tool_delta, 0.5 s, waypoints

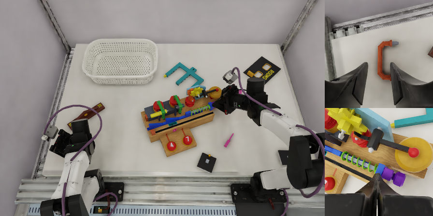R 208 843 511, -69 48 53, 69 26 67, 0. L -406 908 341, -84 50 22, 25 0 97, 38. Camera 958, -1 86 50, 100 1 0

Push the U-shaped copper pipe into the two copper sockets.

R536504510499510493500 L500500500500500500501
